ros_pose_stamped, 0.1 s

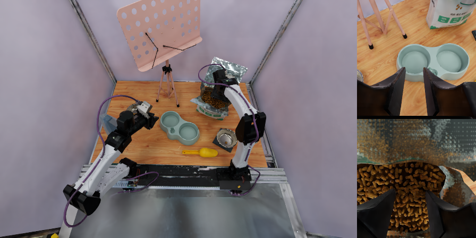R 442 -237 173, 52 -26 -81, -46 -89 -1, 50. L 251 155 250, 77 -59 -26, -61 -79 0, 30. Camera -177 9 941, 51 2 -86, 2 -100 -1
right_pose: {position: {x: 0.4418, y: -0.2368, z: 0.1731}, orientation: {x: 0.925, y: -0.225, z: 0.297, w: 0.068}}
right_gripper: {position: 0.0498}
left_pose: {position: {x: 0.2515, y: 0.1547, z: 0.2500}, orientation: {x: 0.752, y: -0.256, z: 0.576, w: 0.195}}
left_gripper: {position: 0.0302}

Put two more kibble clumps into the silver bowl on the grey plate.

right_pose: {position: {x: 0.4390, y: -0.2378, z: 0.1692}, orientation: {x: 0.927, y: -0.224, z: 0.290, w: 0.074}}
right_gripper: {position: 0.0266}
left_pose: {position: {x: 0.2515, y: 0.1547, z: 0.2502}, orientation: {x: 0.752, y: -0.256, z: 0.576, w: 0.196}}
left_gripper: {position: 0.0299}
